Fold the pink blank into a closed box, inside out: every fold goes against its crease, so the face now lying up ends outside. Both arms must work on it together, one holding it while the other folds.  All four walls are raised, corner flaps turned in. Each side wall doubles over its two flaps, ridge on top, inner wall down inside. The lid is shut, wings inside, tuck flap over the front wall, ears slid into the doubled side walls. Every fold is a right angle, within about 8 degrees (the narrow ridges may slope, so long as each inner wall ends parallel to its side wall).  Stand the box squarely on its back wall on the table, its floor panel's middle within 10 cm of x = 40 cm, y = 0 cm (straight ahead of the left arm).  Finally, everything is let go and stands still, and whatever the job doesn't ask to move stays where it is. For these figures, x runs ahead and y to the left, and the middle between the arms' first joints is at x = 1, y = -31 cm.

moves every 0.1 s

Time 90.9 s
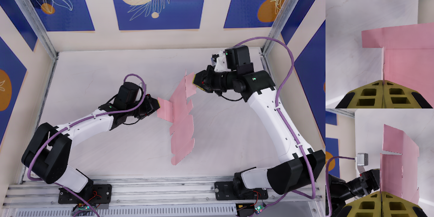C560 R523668374432560541565576498001 L494708374570558543563422504001

hold
hold
hold
hold
hold
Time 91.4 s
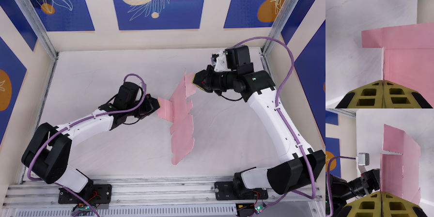C560 R523667374431560541565576498001 L494707375570557543562422503001

R495490500500500503500 L504505500501501493499
R491480500500500505500 L508509500501501485499
R489474500500500507500 L517516500500501478499
R490476501500502506500 L526518501500502474499
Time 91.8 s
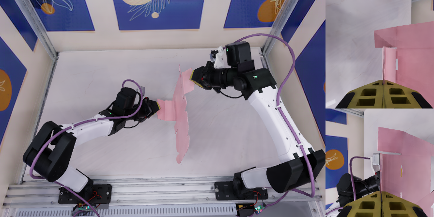C560 R521661374427555540560580500001 L494712375575549545553415503001

R494486501499502504500 L525512502500502479499
R496494500 L525507502500501482499
R497497500 L525499503500500485499
R498499500 L524502502500500487499
